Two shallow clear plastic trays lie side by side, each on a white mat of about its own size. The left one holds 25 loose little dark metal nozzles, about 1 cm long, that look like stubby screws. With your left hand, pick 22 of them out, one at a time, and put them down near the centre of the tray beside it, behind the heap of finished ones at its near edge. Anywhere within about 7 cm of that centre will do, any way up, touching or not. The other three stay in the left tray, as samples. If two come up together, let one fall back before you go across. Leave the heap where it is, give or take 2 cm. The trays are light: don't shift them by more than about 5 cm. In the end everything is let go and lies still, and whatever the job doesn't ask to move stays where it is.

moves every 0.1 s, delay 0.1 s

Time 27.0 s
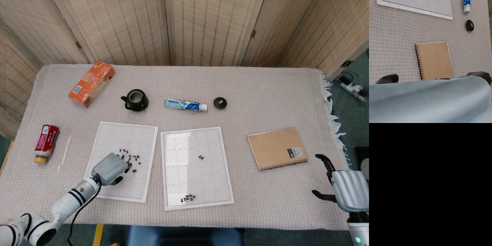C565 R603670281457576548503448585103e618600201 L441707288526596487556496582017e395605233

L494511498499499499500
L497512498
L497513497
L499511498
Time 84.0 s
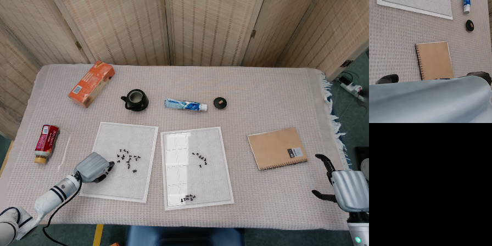C565 R603670281457576548503448585103e618600201 L421717292528595486555496583017e397615232

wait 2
L499501501500500500495
L499502501500500500495
L500503500500500500495
L500503499500500500495
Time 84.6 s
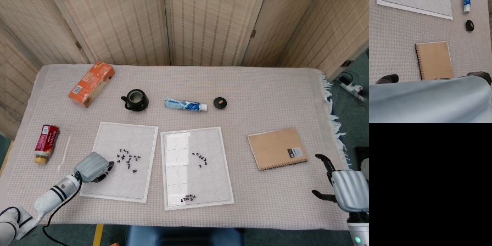C565 R603670281457576548503448585103e618600201 L421717292528595487555495583016e397616232

L500502499499500500495
L500502499499500500495
L500494500500508500495
L500485500500516500500
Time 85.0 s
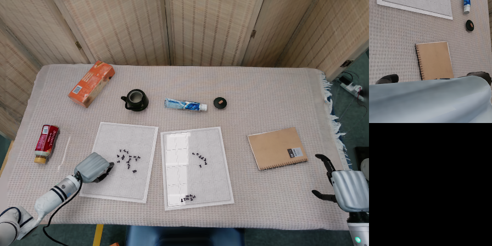C565 R603670281457576548503448585103e618600201 L421717291528595485557496582005e398616233

L515471505502519501500
L533462506502519501500
L524472505501511500500
L505490504501503500500
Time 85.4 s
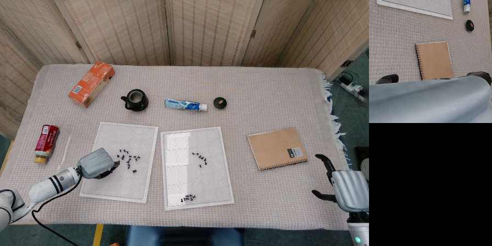C565 R603670281457576548503448585103e618600201 L429706292524595480574495567003e400610238

L498500500
hold
hold
hold
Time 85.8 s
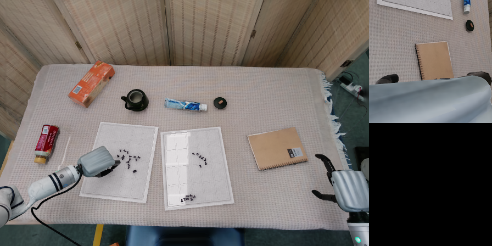C565 R603670281457576548503448585103e618600201 L430705293524595480575495565003e400606239

L521487501
L541474502501499501500
L552464505501498501500
L550465503500497501500
L545478502501498501500
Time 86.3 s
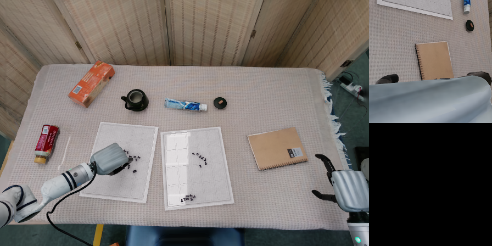C565 R603670281457576548503448585103e618600201 L446696293522596482574496567003e402595242

L539491501
L537498499
L527499500
L528501499500499500500
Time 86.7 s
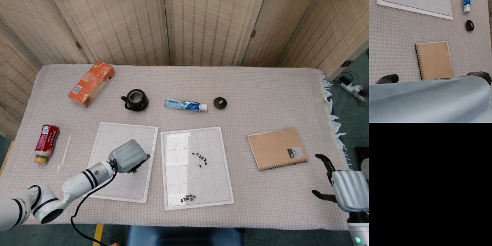C565 R603670281457576548503448585103e618600201 L461692294521596484574496568003e406590245

L532502501
L542501498499499499500
L528501499
L528503498
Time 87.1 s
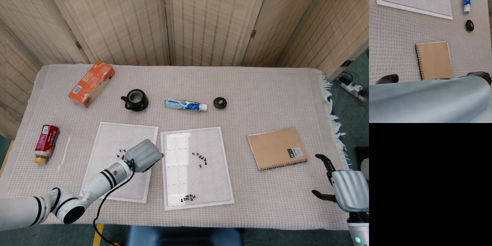C565 R603670281457576548503448585103e618600201 L472692295520597485572496569003e411592249

L532506501500499501500
L540505500
L530503498
L527505499501500500500
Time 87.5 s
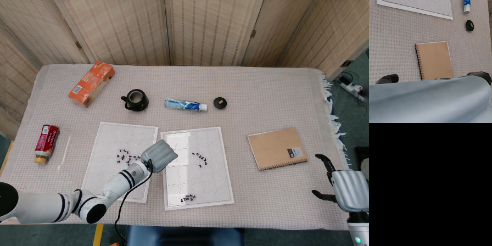C565 R603670281457576548503448585103e618600201 L484695295519597485572497570004e420595253

L531509503
L539510499500500500500
L527506500
L526508500501499500500
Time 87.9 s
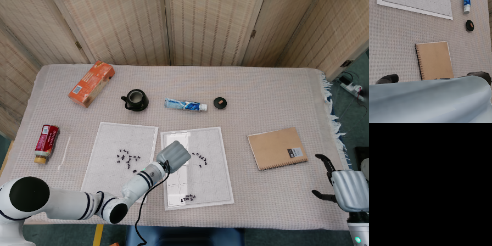C565 R603670281457576548503448585103e618600201 L496698296518597486571497570004e430600256

L529513502
L537515498500500500500
L525510499
L522513499500500501500
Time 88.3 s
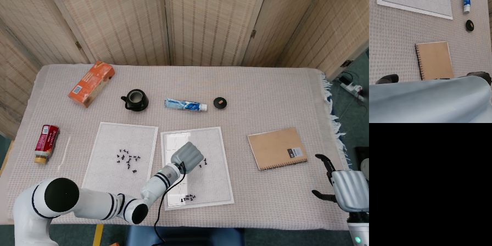C565 R603670281457576548503448585103e618600201 L507703296517598488570497571004e440605257

L520518501
L522518498500500500500
L517515499
L514511499501499501500
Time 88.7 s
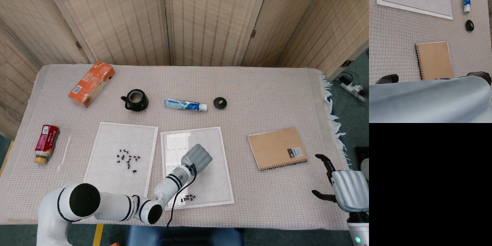C565 R603670281457576548503448585103e618600201 L514709297516598488570497572004e448611256

L509506499
L507506499
L504507501
L504508499
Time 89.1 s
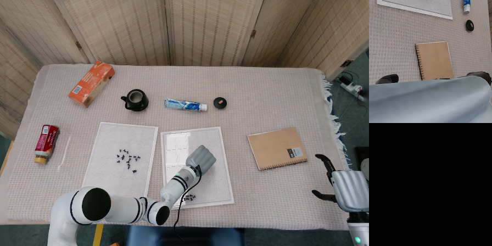C565 R603670281457576548503448585103e618600201 L518712297515598490569497572004e452615254

L503508499
L502508500500499501500
L502508499
L503507499
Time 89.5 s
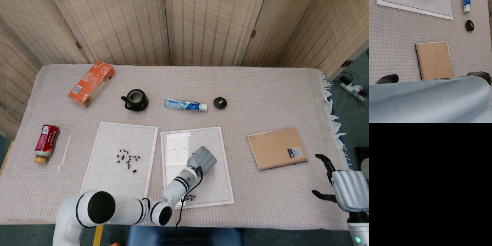C565 R603670281457576548503448585103e618600201 L518715297515598490568497573004e454618253

L502504499
hold
hold
hold
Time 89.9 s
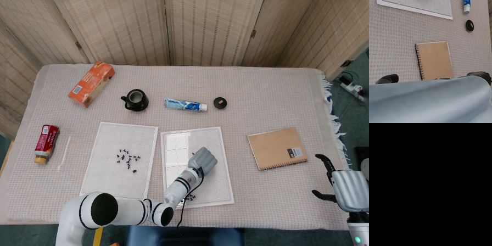C565 R603670281457576548503448585103e618600201 L519717297514598490568498573004e455619253

L500494500500496499524
L500487500500491498524
L491474503500490497512
L480466506500490497500
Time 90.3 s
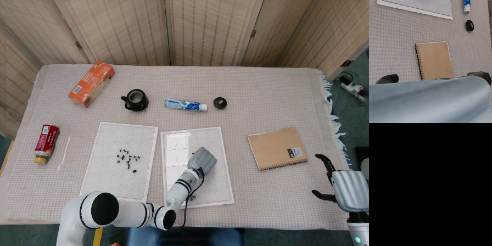C565 R603670281457576548503448585103e618600201 L518713296517598490563497578016e454617253

L463464511501489498500
L454466511500489498500
L449467512500488498500
L449466513500488498500
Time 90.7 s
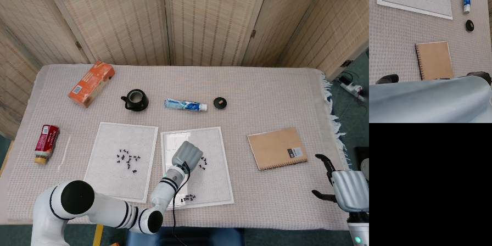C565 R603670281457576548503448585103e618600201 L503700299521597493550496586017e444607257

L455480511500490498500
L460492510501492498500
L462500506500493499500
L477499505500496500500
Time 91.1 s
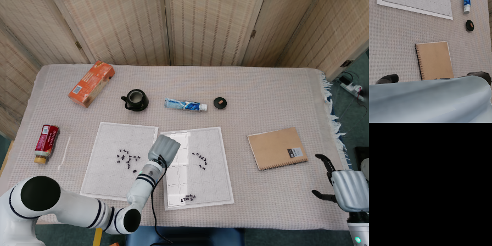C565 R603670281457576548503448585103e618600201 L486694302525597496538494592017e432601257

L478502505500496499500
L472506505500494498500
L462509507499492500500
L477503506500496500500
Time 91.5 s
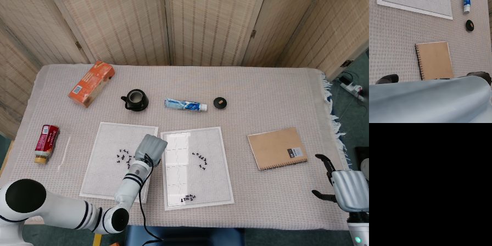C565 R603670281457576548503448585103e618600201 L475696304527596497531495595017e426602255

L478506505500496499500
L473513505500494499500
L465517507500492500500
L481510503500496499500
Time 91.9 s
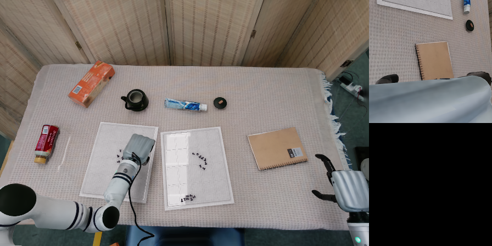C565 R603670281457576548503448585103e618600201 L464699306528596499523494597017e420604253

L484514502500496499500
L483520503500495499500
L480523502499494499500
L486518501499496499500
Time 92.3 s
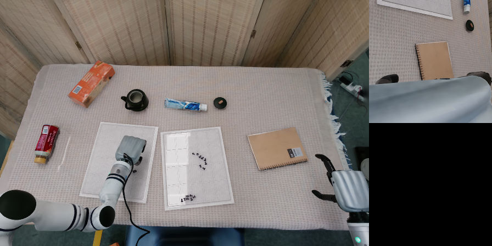C565 R603670281457576548503448585103e618600201 L456706307529596501516494599017e418609251

L492509500
L497509500500497500500
L498511501500495499500
L498512500499495499500
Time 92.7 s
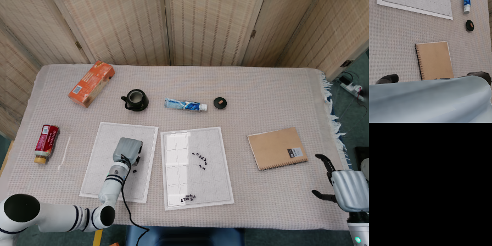C565 R603670281457576548503448585103e618600201 L453711308530595502511494599017e418614249

L498509501500496499500
L499507501500497499500
L500505500
L500505500
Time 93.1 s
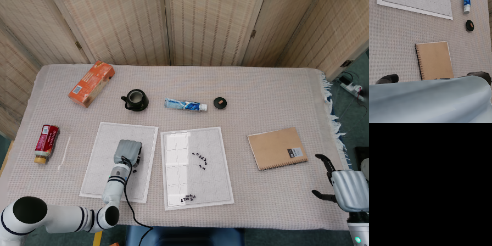C565 R603670281457576548503448585103e618600201 L452714308531595503506494600017e419617248

L500506500
L501507499
L501505499
L500502499
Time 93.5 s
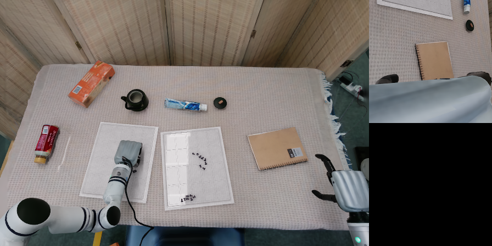C565 R603670281457576548503448585103e618600201 L452716308531595504506494600017e419619248

L500500500
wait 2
L500501501500500500495
L500502500500500500495
L500503500500500500495
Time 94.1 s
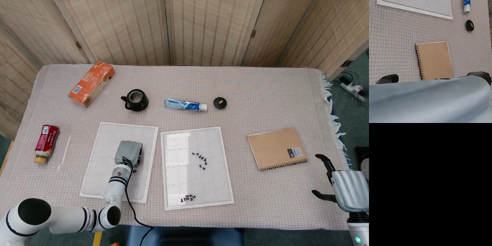C565 R603670281457576548503448585103e618600201 L452717308531595503506495600017e420620248

L500503500500500500495
L500503499500500500495
L500502498500500500495
L500494499499508500495
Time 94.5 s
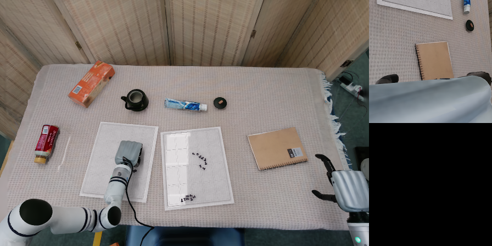C565 R603670281457576548503448585103e618600201 L452718308531595504506494600009e419619248

L500486500499516500500
L495464502500518501500
L494447501500518501500
L495462504501511501500
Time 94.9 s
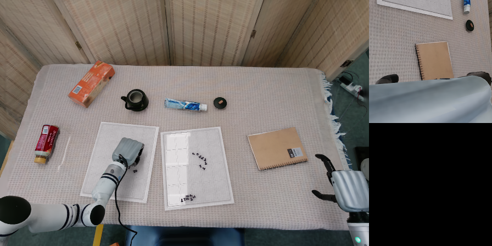C565 R603670281457576548503448585103e618600201 L454708307532595495527496596007e414610248

L494487504501503502509
L500501498
hold
hold
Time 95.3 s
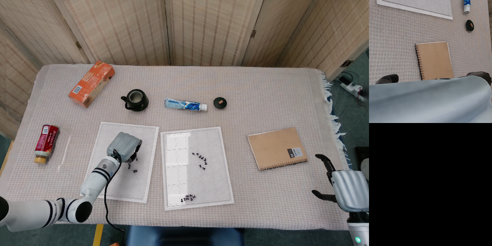C565 R603670281457576548503448585103e618600201 L452702308531595494533495594007e411601248

hold
L521487499501503501500
L541474498501507502500
L548478499501508501500
L540491500502506501500
L532499498501505501500
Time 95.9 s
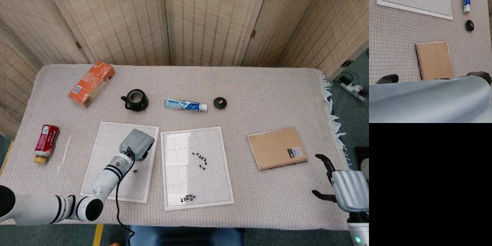C565 R603670281457576548503448585103e618600201 L466695307527596493541495591007e417596252

L534503497500505501500
L535504498500506501500
L533504497500506500500
L531507498501505501500
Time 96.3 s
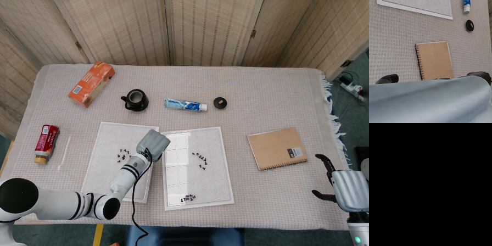C565 R603670281457576548503448585103e618600201 L479696307524597492548495588007e426598255

L534510498501505502500
L533509497500506501500
L531512497500506501500
L531516498501506502500
